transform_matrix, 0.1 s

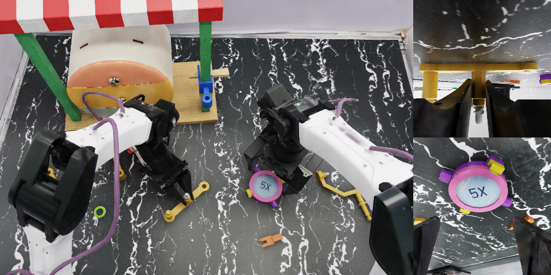R 286 -130 69, 2 -2 -100, -61 -79 0, 89. L 247 68 28, -34 -33 -88, 70 -71 -1, 16. Camera -7 10 853, 44 1 -90, 3 -100 0
right matrix: 0.790 -0.613 0.025 0.286 -0.612 -0.790 -0.020 -0.130 0.032 0.000 -0.999 0.069; gripper: 0.089
left matrix: 0.625 0.701 -0.344 0.247 0.618 -0.713 -0.331 0.068 -0.477 -0.006 -0.879 0.028; gripper: 0.016

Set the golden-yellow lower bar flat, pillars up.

right matrix: 0.791 -0.612 0.024 0.286 -0.612 -0.791 -0.020 -0.130 0.031 0.002 -1.000 0.069
left matrix: 0.613 0.714 -0.338 0.251 0.613 -0.700 -0.367 0.069 -0.499 0.018 -0.867 0.029; gripper: 0.000
